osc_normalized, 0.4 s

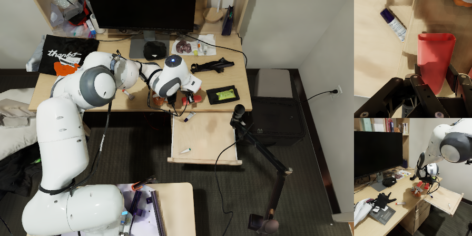R 574 -374 35, 5 -27 -96, 98 20 0, 39. Camera -67 -272 1080, 45 -2 -89, -4 -100 0

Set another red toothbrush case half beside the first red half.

[-0.002, 0.001, 0.004, 0.000, 0.000, 0.000, 0.99]
